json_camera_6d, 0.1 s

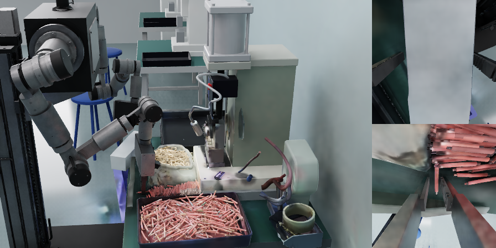R -145 220 1561, -7 92 39, 23 39 -89, 17. L -207 87 1799, -7 98 17, -95 -12 29, 92. Camera 841, 0 -92 -40
{"right": {"position": [-0.145, 0.220, 1.561], "rotation": [0.971, -0.024, 0.237, 0.227, 0.392, -0.892], "gripper": 0.017}, "left": {"position": [-0.207, 0.087, 1.799], "rotation": [-0.303, 0.141, -0.943, -0.950, -0.121, 0.287], "gripper": 0.092}}

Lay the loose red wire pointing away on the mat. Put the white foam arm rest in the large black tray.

{"right": {"position": [-0.145, 0.221, 1.562], "rotation": [0.970, -0.025, 0.242, 0.233, 0.390, -0.891], "gripper": 0.012}, "left": {"position": [-0.208, 0.090, 1.800], "rotation": [-0.297, 0.138, -0.945, -0.951, -0.126, 0.281], "gripper": 0.087}}
